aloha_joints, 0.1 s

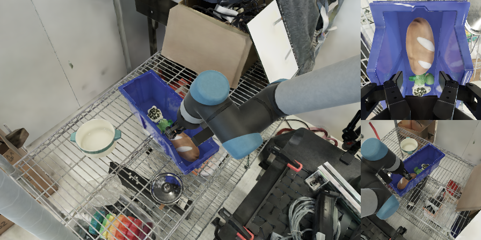R joints -187 -66 121 -165 -90 181, 589 58 120, 34 -5 -94, 14 99 0, 60. Camera 262 404 825, 40 -42 -81, -72 -69 0
[-3.270, -1.145, 2.113, -2.886, -1.575, 3.157, 0.70]

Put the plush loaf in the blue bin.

[-3.270, -1.217, 2.095, -2.797, -1.575, 3.157, 0.71]
